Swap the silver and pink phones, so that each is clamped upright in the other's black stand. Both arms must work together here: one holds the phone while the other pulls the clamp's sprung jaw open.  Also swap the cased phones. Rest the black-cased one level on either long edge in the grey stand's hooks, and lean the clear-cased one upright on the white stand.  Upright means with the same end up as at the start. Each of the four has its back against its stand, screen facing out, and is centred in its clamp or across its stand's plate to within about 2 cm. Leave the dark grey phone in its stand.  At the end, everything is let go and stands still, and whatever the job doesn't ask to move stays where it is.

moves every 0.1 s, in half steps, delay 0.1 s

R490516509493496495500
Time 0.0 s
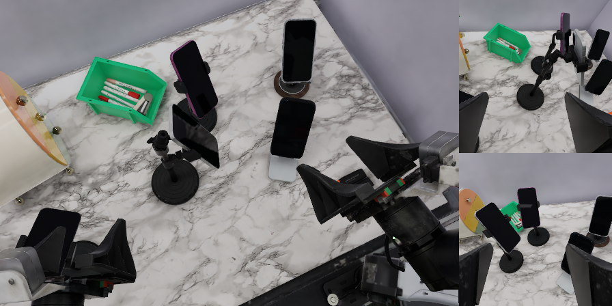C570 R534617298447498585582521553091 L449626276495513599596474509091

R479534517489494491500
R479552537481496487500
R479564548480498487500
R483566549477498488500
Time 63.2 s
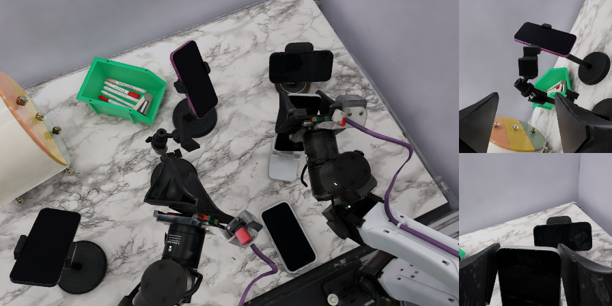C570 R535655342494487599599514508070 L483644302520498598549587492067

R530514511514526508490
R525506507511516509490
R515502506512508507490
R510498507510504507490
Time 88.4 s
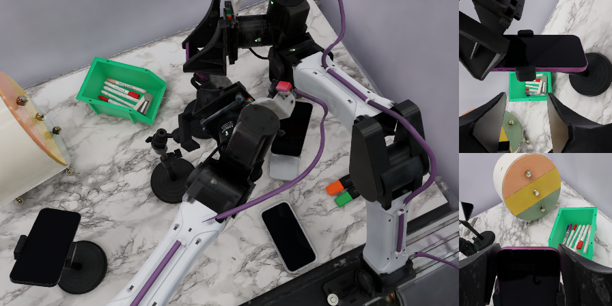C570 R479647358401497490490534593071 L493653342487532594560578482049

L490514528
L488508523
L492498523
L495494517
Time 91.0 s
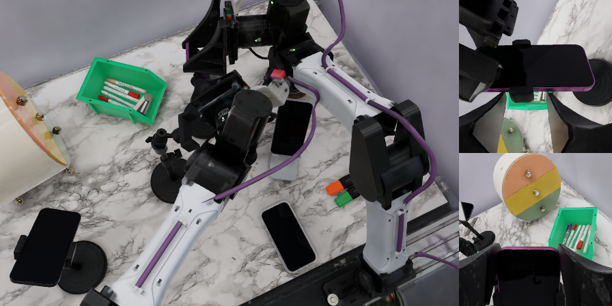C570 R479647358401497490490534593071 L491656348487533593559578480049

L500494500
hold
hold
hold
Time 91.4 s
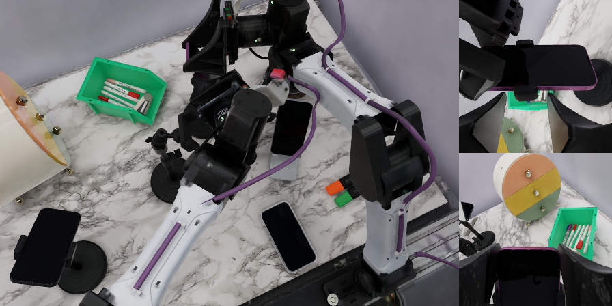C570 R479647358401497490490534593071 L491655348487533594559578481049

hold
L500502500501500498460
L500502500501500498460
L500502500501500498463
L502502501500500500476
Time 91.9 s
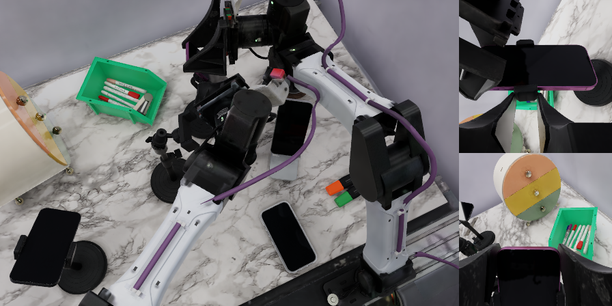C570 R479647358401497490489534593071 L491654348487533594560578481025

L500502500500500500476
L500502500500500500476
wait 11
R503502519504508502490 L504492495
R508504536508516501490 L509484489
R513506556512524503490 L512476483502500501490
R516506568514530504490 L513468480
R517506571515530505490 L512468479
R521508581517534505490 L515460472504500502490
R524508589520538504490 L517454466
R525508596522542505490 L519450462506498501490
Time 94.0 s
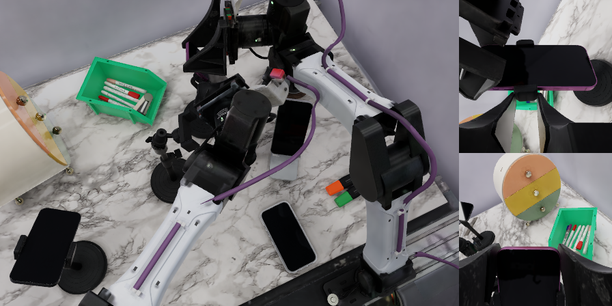C570 R479647358401497490489534593071 L491655348487532594560578481025

R527510602522544505490 L520446459506498501490
R529512607524546506490 L521444457506498501490
R528514606524546506490 L521442452
R528514606524546506490 L523442449
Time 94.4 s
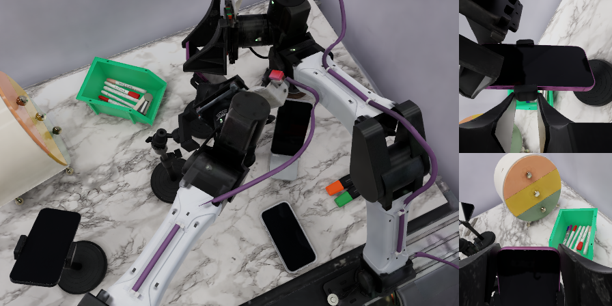C570 R479646358401496490489534593071 L491654347487532594560578482025

R528514606524546504490 L523442442
R529516607524546504490 L524442445
R529516609526546505490 L524442450
R530516610526546505490 L525442454
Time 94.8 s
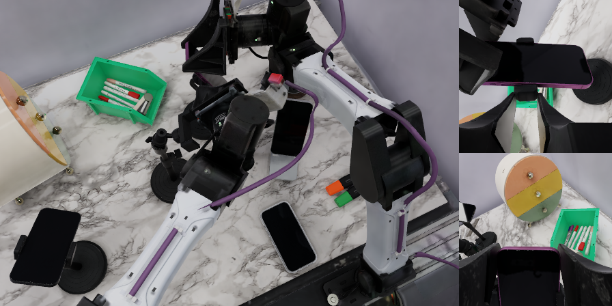C570 R479646358401496490489535593071 L490654346488532594560578481025

R530518610526546505490 L524444456
R530518610526546505490 L524444456
R530518610526546505490 L524444456
R530518610526546505490 L524444456
R530518610526546505490 L524444456
R530518610526546505490 L524444456
R530518610526546505490 L525442454
R530518610526546505490 L524442451505496502490
R530518610526546505490 L524442450
R530518610526546505490 L525442448
R530518610526546505490 L524442450
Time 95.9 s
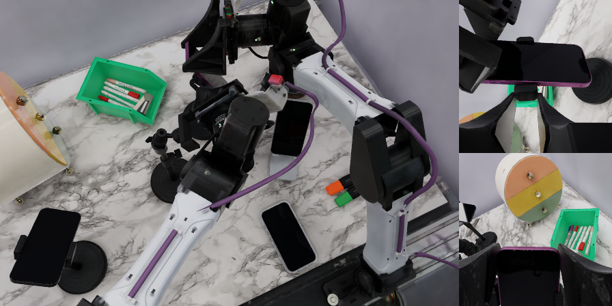C570 R479646358401496490489535593071 L491654345488532594560578481025

R530518610526546505490 L524442451505496502490
R530518610526546505490 L525442454505496502490
R530518610526546505490 L525442454505496502490
R530518610526546505490 L525442454505496502490
R530518610526546505490 L525442454505496502490
R530518610526546505490 L525442454505496502490
R530518610526546505490 L525442454505496502490
R533508604519536511490 L525442454505496502490
R537498599512526516490 L525442454505496502490
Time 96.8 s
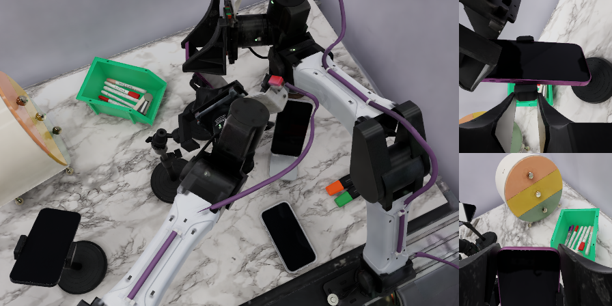C570 R479646358401496490489535593071 L491654344488532594560578481025

R539494589504512521490 L525442454505496502490
R541498586498502523490 L521442457505496502490
R539516585497498523490 L516440459506496501490
R538526578496498520490 L516442459506496501490
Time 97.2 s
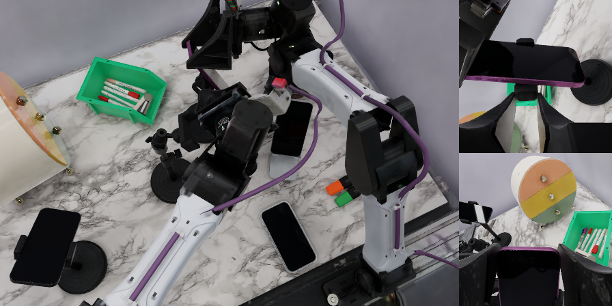C570 R480643357402492480478543588071 L492654344488533594560578480025

R535532583503510519490 L513450475503496503490
R531536588506522516490 L510456493500498504490
R531538584504524515490 L507458503
R529538578502522514490 L507462514503496503490
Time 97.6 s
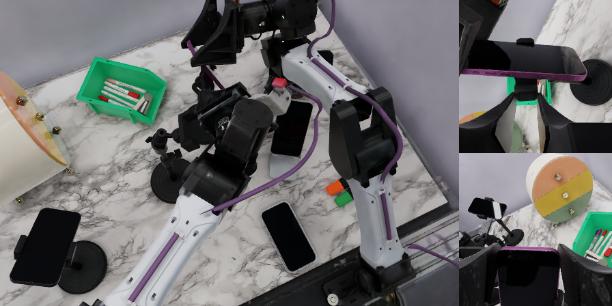C570 R481642357405489470469545584071 L492654344489534593559578479025

R523534562498514510490 L502476521505496502490
R515532546492506508490 L495488522505494502490
R505526533488500503490 L490498522505494502490
R492526518483494499490 L483508529504496502490
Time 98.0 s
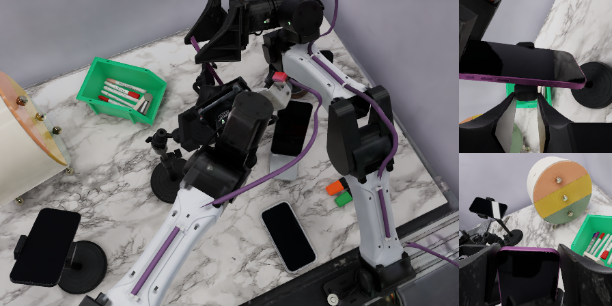C570 R484638358406487469467540585071 L492654346489535593559577478025

R488538517479494497490 L485508528504496502490
R486548518476496494490 L491508525
R486556522473498492490 L494508524
R487558525473500492490 L495506522
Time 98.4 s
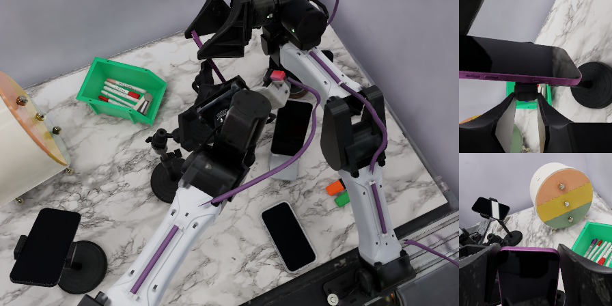C570 R484636357407485467464537586071 L492654346489535593560577478025

R485558528473500492490 L495506522
R485558528474500491490 L495506522
R485554528475500491490 L495506517503496503540
R490542524479502493490 L495506511501498503540
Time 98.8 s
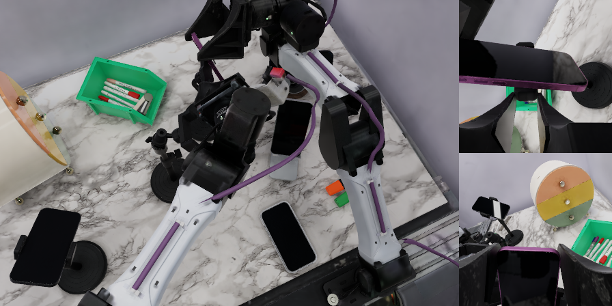C570 R484639358407485467464540584071 L491655348489534593560577479026

R494522515485502495490 L497506503500500504540
R497504507494502499490 L498504499499500502507
hold
L502504496
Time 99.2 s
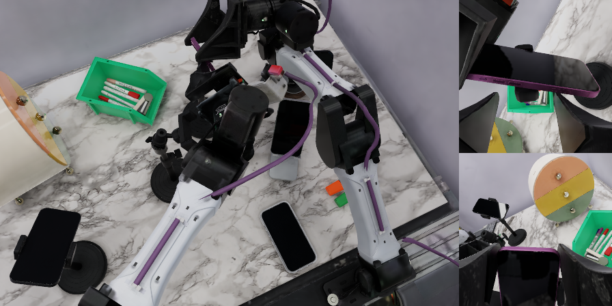C570 R483643360406486469466548581071 L491655350488533594560578480067

L502504496
L502504496
L502504496
R500496500 L502504496
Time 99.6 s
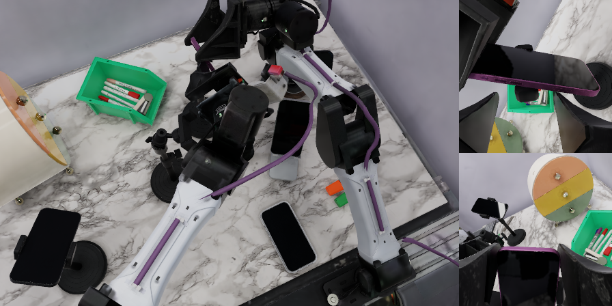C570 R483644360406486469466548581071 L491655350488533594560578481067

R509482489497500501490 L506494476502498501500
R519472478496500498490 L510482458504496500500
R525464487493498497490 L508478442
R528448497 L514452434506498496500
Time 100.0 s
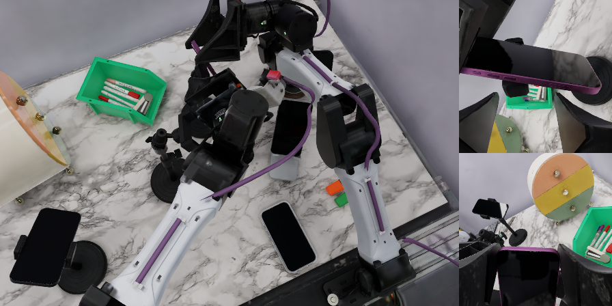C570 R483646360406486470467552579071 L490660348485536592558579479067

R529434504507498503490 L526402437513500490500
R529450513512500503490 L529370445516500488500
R522488514 L521386457514498489500
R512490518493504495490 L521390443515504491500
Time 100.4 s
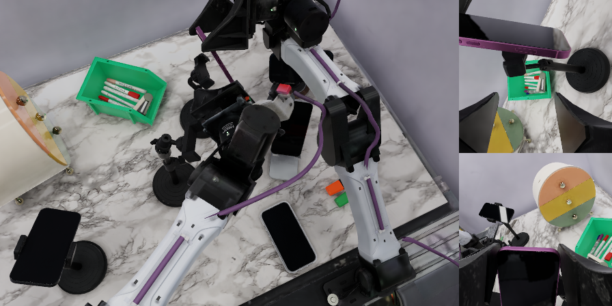C570 R486635360406484469465545582071 L493654341486534593557580480067

R505474518491510496490 L519394427518508493500
R495444502496506498490 L517402416522516494500
R488400484509504504490 L521404417527522492500
R481364468525500509490 L523408429532526492500
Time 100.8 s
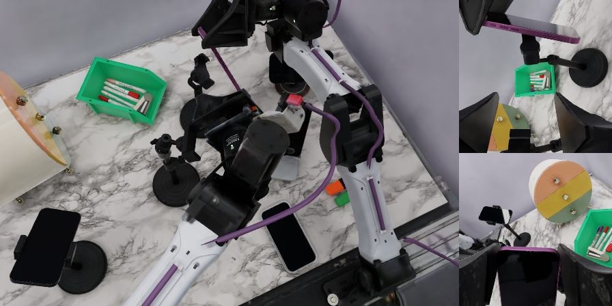C570 R486637364405486473469554578071 L496643329491528595557580482067

R483372464526500509490 L522422451529522493500
R484386438526496511490 L519438447528526495500
R484404417523494512490 L519448436528530495500
R490420408521492512490 L515458426528532497500
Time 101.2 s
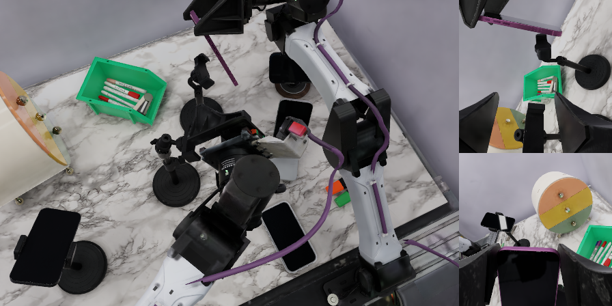C570 R483625359406485471467547582071 L495639321498519598555582485067

R496434400520494513490 L512452424531534494500
R505444395522496514490 L507450429536534494500
R511454406520498513490 L505458439532532492500
R515456402521498516490 L494470445530530496500
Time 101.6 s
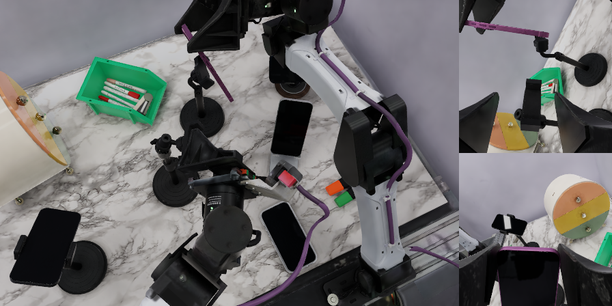C570 R482621346407483468464545582071 L493639310510510599553584487067

R515458402522500519490 L487474450530530496500
R511470420518500514490 L488478462526526496500
R510472417520500515490 L486476463526526496500
R510472417519500517490 L483476469528526495500
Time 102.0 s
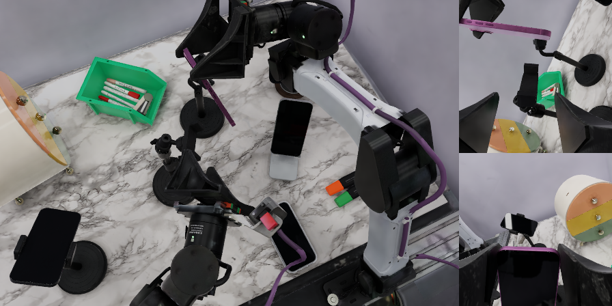C570 R483619335407481467462541583071 L490640304519503598551585488067

R512482413515500515490 L478488462530530496500
R511482411517500516490 L478488462532534497500
R501486424515500515490 L486498476529534500500
R494494438514500513490 L497502488524532500500
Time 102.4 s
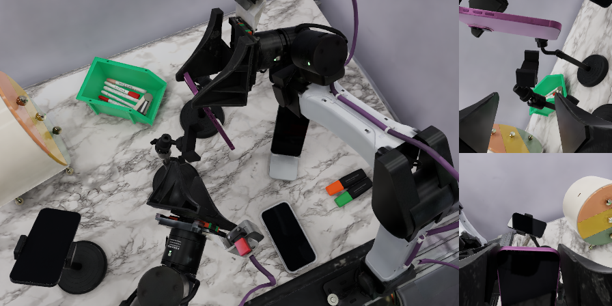C570 R484620322408477467461539583071 L483645299528494596550586490067

R491494461512500512490 L508498492520528500500
R487504479508500506490 L519484506516520498500
R487508490505500504490 L526476516512514499500
R485512494 L525474522507510499500
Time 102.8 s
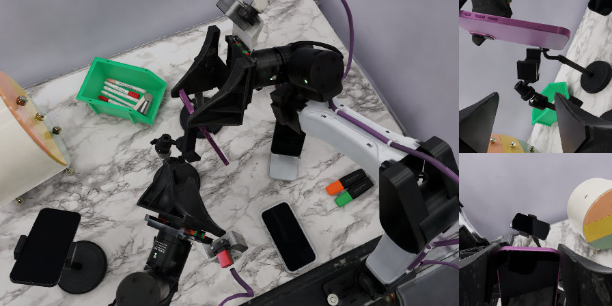C570 R482622319409475467460536584071 L483646300535489593549587492067

R484514493503498499490 L520464524508506497500
R487512494 L514462517508506497500
R486516496 L513474515505506498500
R489518495499498497490 L513488515503506499500
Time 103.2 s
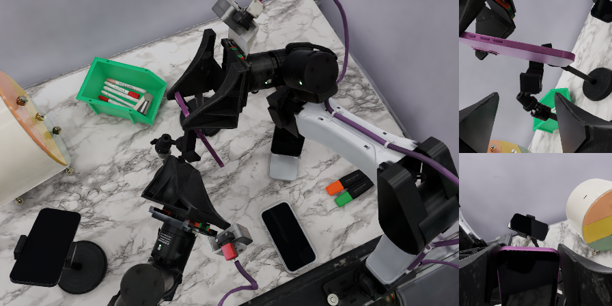C570 R481623318409476467460536585071 L484643302535487593550586493067

R487520494 L514492517502506501500
R489518495 L515490515502506501500
R495508496504494500490 L513490506502506501500
R502500495509494500490 L510490498503506499500
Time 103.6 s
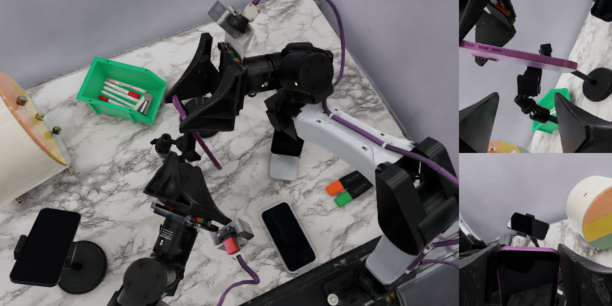C570 R479624318408476468461537584071 L485644304535487593550586493067

R502500495509494500490 L511492496501506498500
R502500495509494500490 L511492496500506500500
R501500492509492500490 L511492496502506501500
R501500494509494500490 L508492497502506501500
R501500494509494500490 L508492497502506501500
R502500495507494499490 L508492497501506498500
R502500495507494499490 L508492497501506498500
R502498496506496501490 L508492497
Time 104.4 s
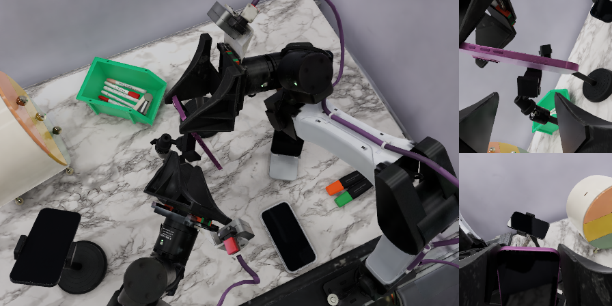C570 R479625317409477467460536584071 L485644304536487593550587493067

R502498496 L505492498
L503492497
L500492500
L498492499
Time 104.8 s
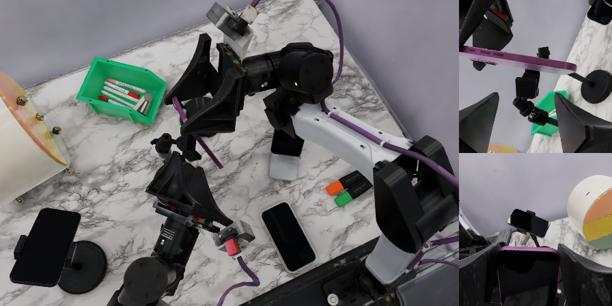C570 R480625317409477464458533585071 L486644304537488592549587492067

L498492499
L500494500
hold
hold
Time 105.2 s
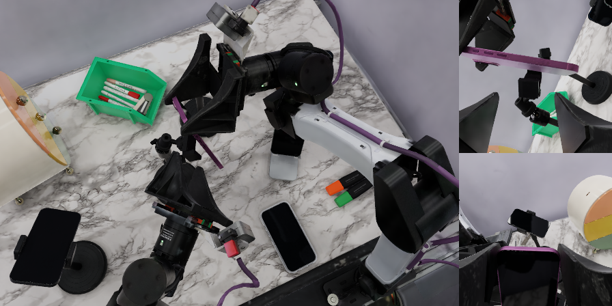C570 R480625317409477464458533585071 L486643303537487592549587492067

hold
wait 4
R499506497500500496490
R499514493500502491490
R500514491500502489490 L506500507497506501500
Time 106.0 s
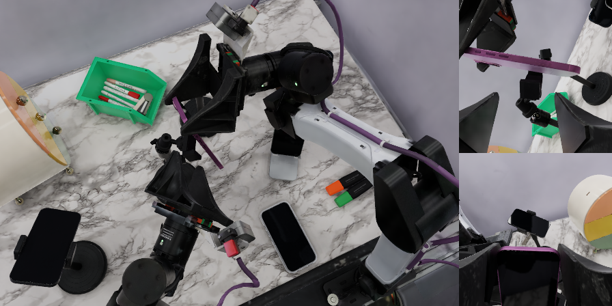C570 R480625317409478465459534584071 L486643303537487592550586492067

R501512483503504488490 L515498511497514501500
R505508478507504490490 L522500514495520502500
R507508475509504491490 L524508515494522504500
R508510477508504492490 L520516513492520503500
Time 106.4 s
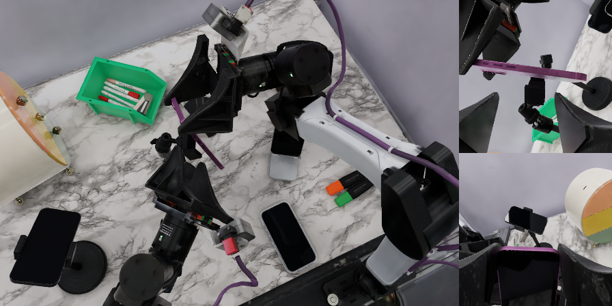C570 R479626317407482467462535586071 L487640305542486590550586490067

R506514481506504492490 L517518512492516503500
R505518483504504491490 L513522506494512504500
R505516483504506491490 L510522498496508505500
R506512481504506491490 L508524497496504505500
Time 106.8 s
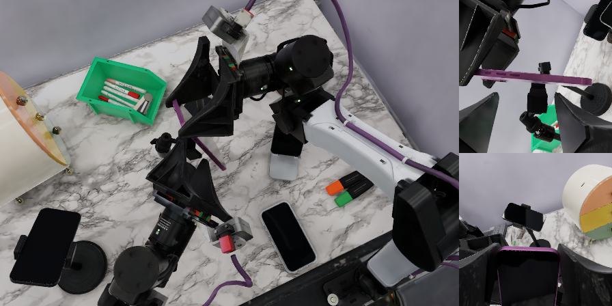C570 R479626316406486468465535587071 L488639305547487587550586487067

R507510479506506492490 L505524498497504503500
R507504479507504494490 L504524500
R506502481509504495490 L504524500
R506496481511504496490 L504524500
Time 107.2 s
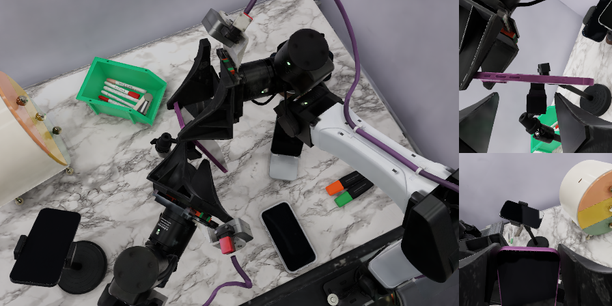C570 R479626315405489470468534588071 L489639305547487587549586486067

R506486481514504498490 L504524500
R508480477516502498490 L504524500
R509474475515500500490 L503524499
R509478480513498501490 L500522500
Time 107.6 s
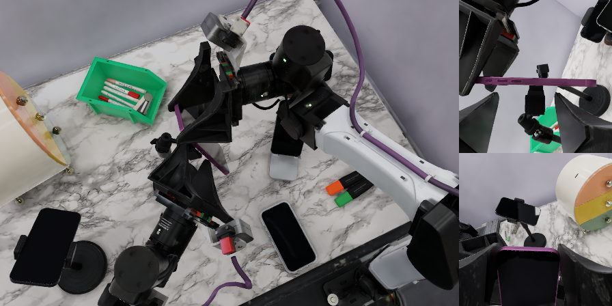C570 R479627315404493473472534590071 L489639305548487587549586485067

R507486484510498502490 L500514500
R507494488508498501490
R507498490506498501490 L498496499
R507496488505498502490 L498494499
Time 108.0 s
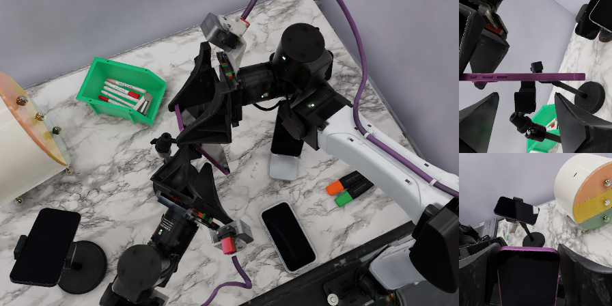C570 R479627314404494474473534590071 L489642305549489586548586484067

R507496488505498502490
R507494488507498503490
R508494486507496503490
R508494486507496503490
